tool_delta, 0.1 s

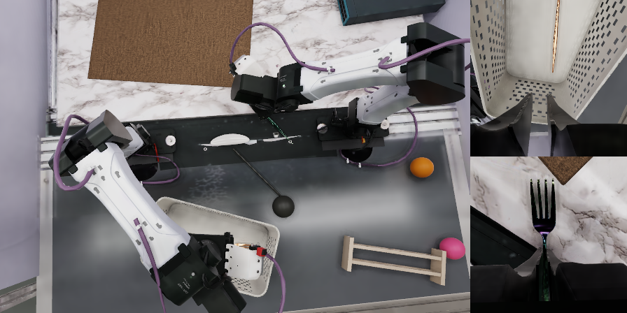R 65 826 257, -27 91 31, 73 -1 68, 4. L -84 697 -104, 10 99 2, -4 2 -100, 18. Camera 849, 0 99 14, 100 0 0

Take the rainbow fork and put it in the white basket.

R507501488500500501496 L510466492496503487499
